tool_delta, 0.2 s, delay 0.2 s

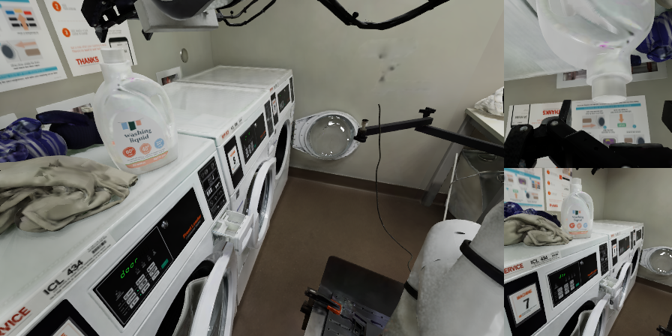R -254 29 530, -62 62 48, -61 0 -79, 84. Camera 349, 0 53 85, 100 0 0

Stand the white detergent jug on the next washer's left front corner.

R502501552500500500500
